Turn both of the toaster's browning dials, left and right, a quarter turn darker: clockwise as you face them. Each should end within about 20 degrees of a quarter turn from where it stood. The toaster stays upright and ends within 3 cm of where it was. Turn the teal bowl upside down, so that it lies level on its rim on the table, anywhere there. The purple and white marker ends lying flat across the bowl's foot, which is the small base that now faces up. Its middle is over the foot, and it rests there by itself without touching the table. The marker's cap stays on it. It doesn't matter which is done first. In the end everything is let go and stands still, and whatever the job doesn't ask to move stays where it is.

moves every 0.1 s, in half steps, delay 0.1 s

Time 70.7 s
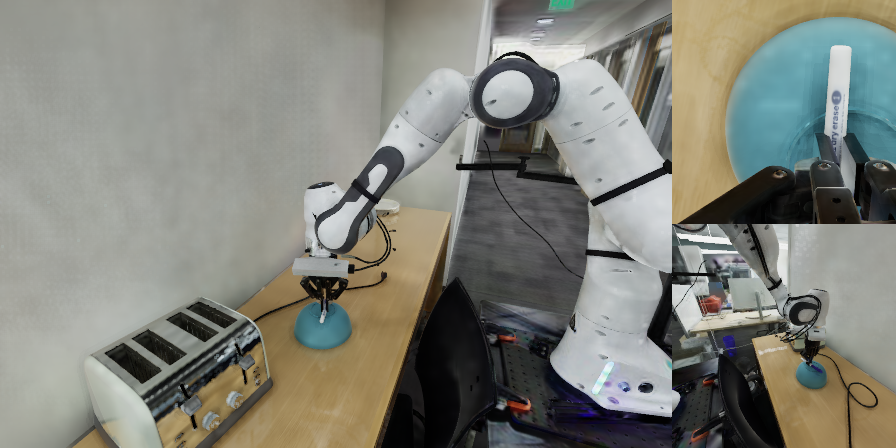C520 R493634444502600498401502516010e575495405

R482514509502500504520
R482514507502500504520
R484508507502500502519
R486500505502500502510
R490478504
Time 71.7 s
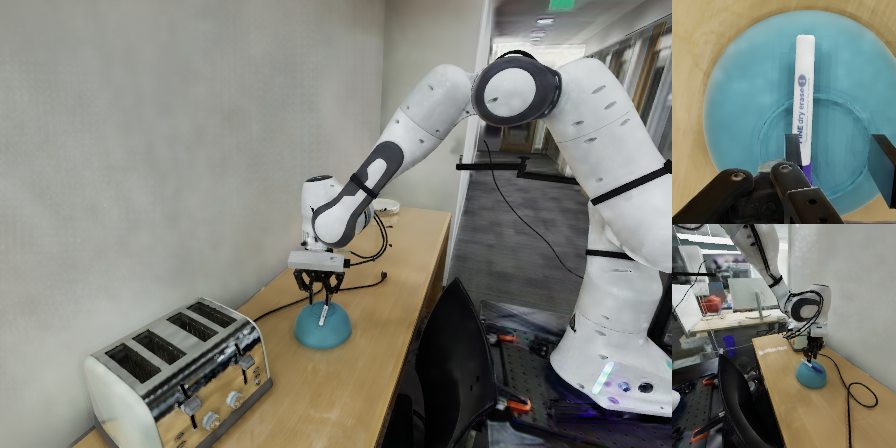C520 R489629446498600500401498515047e576493404

R518404497500500496508
R520426497
R524456495500502494500
R524478493500502494500
R524490493500502494500
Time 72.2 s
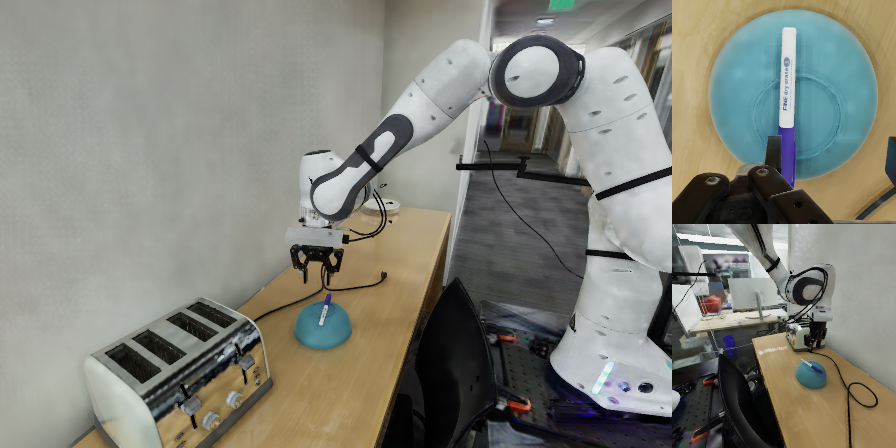C520 R488615446497600500401497515060e582487403

R524492493500502494500
R522492493500502494500
R520490495500502494500
R518490495
R512490494
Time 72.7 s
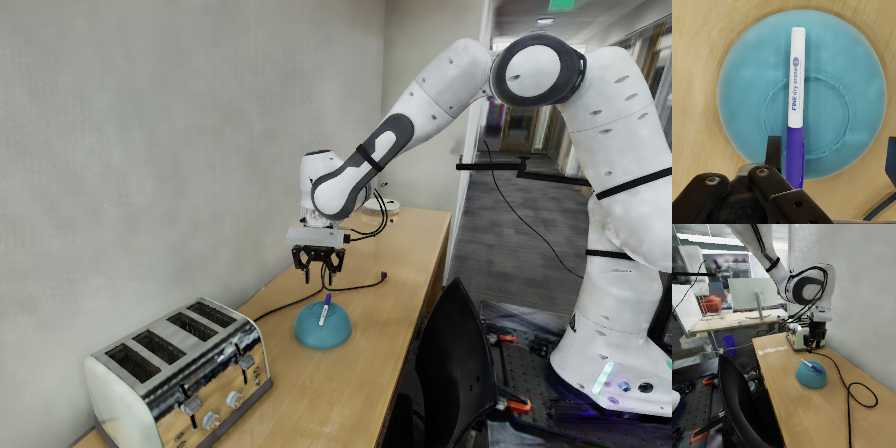C520 R490615446499600499401499516060e582487402

R508492494
R504496496
hold
hold
R498504504
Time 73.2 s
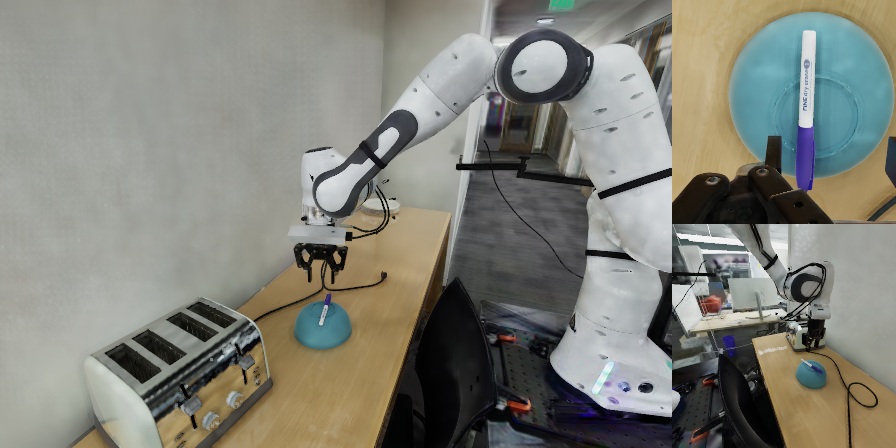C520 R491613445500600500401500516060e583486401

R498502504
R496502502
R496502502
R496502502
R496502502
R496502502
R496502502
R496502502
R496502502
R496502502
R496502502
R496502502
R496502502
R496502502
R498502502
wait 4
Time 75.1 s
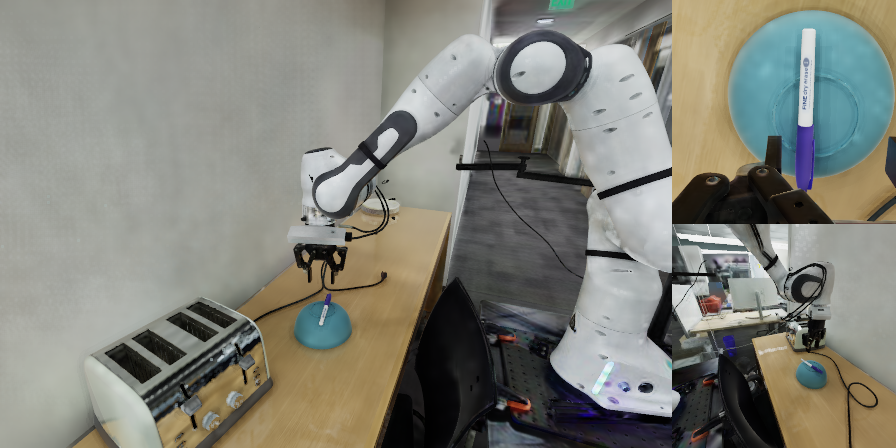C520 R491614446500600500401500516060e583486401

hold
hold
hold
hold
hold
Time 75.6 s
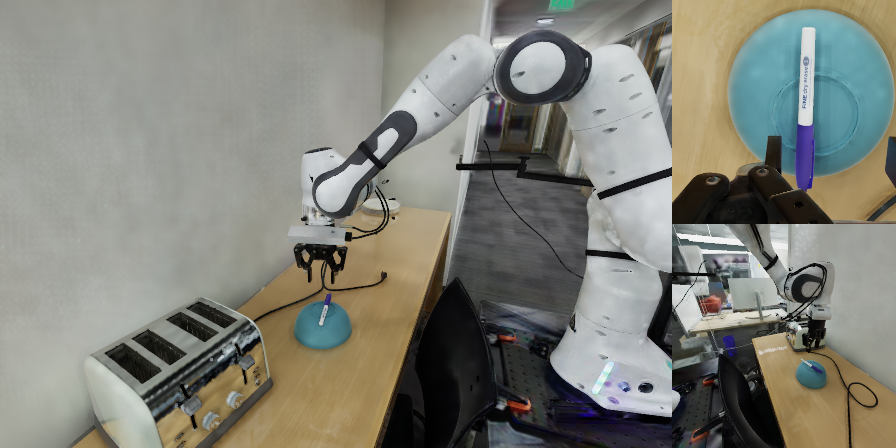C520 R491614446500600500401500516060e583486402

done
